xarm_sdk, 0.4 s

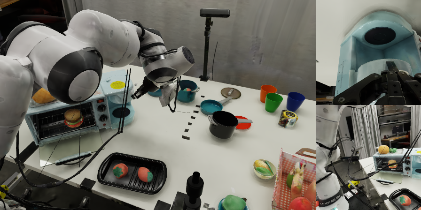R 633 -180 164, 19 66 -73, -95 30 2, 1. Camera -211 -453 783, 78 16 -60, 20 -98 0
arm.set_servo_cartesian([633.1, -179.9, 164.3, 178.4, 43.1, -108.5])
arm.set_gripper_position(6)

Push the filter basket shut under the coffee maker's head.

arm.set_servo_cartesian([625.4, -154.0, 170.7, 179.9, 45.0, -107.8])
arm.set_gripper_position(1)
